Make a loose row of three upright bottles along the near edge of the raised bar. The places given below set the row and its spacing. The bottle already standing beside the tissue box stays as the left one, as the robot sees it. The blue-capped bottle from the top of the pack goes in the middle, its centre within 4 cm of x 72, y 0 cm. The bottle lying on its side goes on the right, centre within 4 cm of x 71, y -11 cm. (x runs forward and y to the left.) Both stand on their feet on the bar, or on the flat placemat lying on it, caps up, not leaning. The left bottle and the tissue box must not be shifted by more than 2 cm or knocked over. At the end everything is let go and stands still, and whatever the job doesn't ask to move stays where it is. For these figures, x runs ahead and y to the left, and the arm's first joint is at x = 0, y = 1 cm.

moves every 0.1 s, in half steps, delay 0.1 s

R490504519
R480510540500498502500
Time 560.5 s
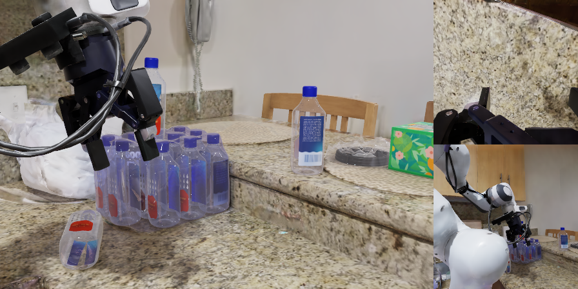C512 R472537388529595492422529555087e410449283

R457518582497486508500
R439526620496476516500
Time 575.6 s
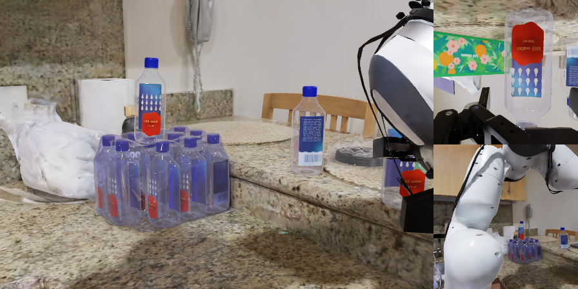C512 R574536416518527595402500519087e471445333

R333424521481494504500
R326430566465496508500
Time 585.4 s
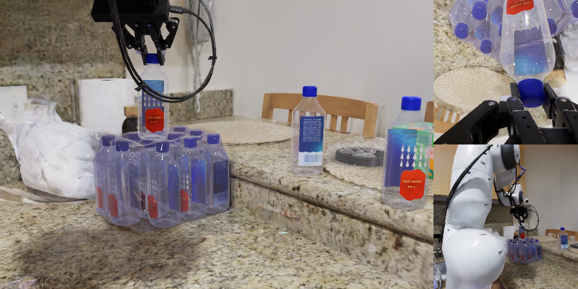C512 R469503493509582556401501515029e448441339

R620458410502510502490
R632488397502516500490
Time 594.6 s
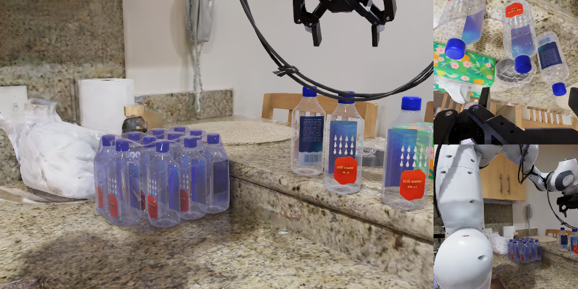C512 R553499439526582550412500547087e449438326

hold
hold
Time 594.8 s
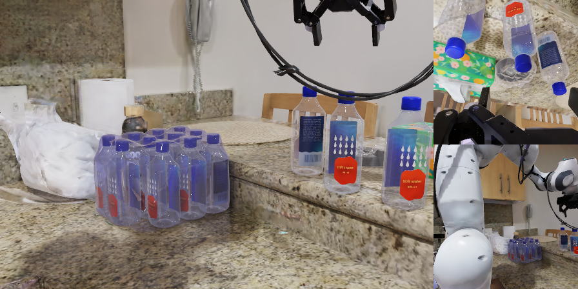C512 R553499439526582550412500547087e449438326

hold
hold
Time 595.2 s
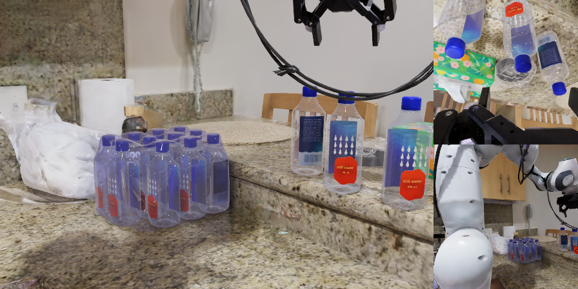C512 R553499439526582550412500547087e449438326

hold
hold
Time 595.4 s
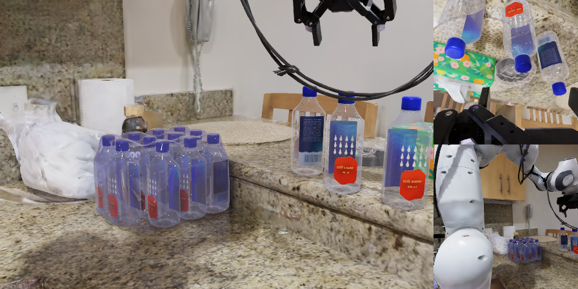C512 R553499439526582550412499547087e449438326

hold
hold
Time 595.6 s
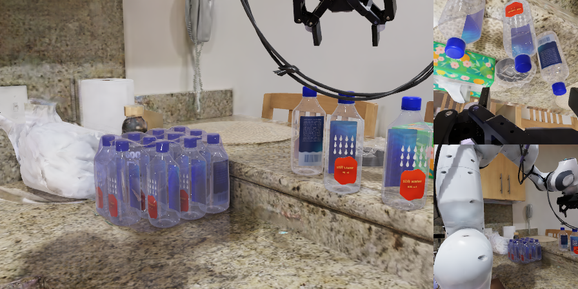C512 R553499439526582550412499547087e449438326

hold
hold
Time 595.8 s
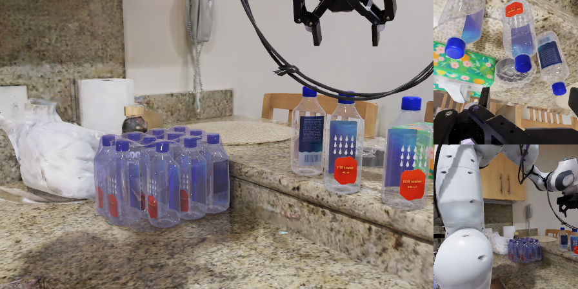C512 R553499439526582550412499547087e449438326

done
